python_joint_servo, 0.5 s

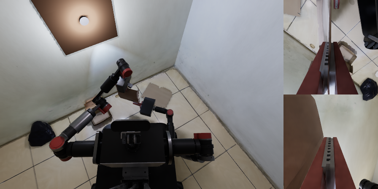R joints 103 -105 -84 -79 69 74 93, 391 11 384, 33 94 -9, -94 34 1, 0. L joints -162 -122 124 -61 -31 131 48, 428 67 545, -1 0 -100, -94 34 1, 1. Camera -129 -40 1490, 48 -1 -88, -2 -100 0
right.servo_j([1.806, -1.827, -1.464, -1.381, 1.201, 1.285, 1.630])
right.gripper.move(0.000)
left.servo_j([-2.828, -2.132, 2.164, -1.071, -0.549, 2.281, 0.837])
left.gripper.move(0.001)

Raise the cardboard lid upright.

right.servo_j([1.899, -1.801, -1.434, -1.294, 1.213, 1.297, 1.630])
left.servo_j([-2.829, -2.130, 2.169, -1.071, -0.561, 2.280, 0.835])
left.gripper.move(0.000)
